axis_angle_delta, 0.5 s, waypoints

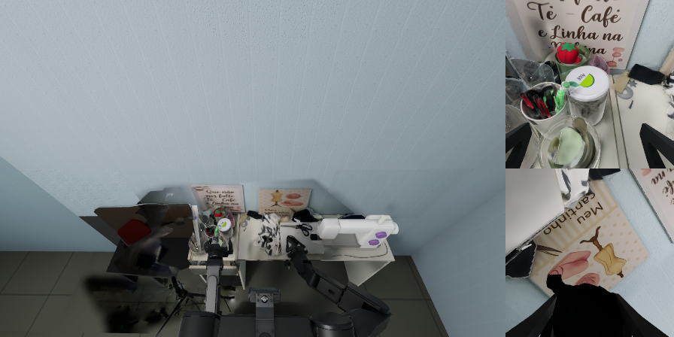R 451 -155 150, 95 30 -12, -16 76 63, 50. L 439 234 168, 93 1 -38, 2 -100 2, 99. Camera -42 7 1292, 67 4 -74, 2 -100 -3

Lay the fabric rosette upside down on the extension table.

right position: -0.1 -6.7 -1.9; rotation: -0.92 -0.21 -0.32 29.6; gripper: 4.6
